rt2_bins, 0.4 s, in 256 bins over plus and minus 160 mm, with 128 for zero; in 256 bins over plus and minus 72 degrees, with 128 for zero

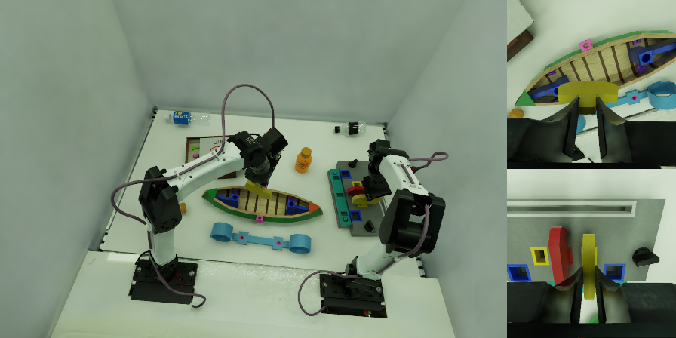R 297 -385 99, 3 -42 -91, -100 -9 0, 14. L 276 17 183, 37 -17 -91, -41 -91 0, 22. Camera -195 21 944, 56 2 -83, 7 -100 2

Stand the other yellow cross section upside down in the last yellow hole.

0 128 128 118 128 128 128 255 173 84 138 91 142 129 255
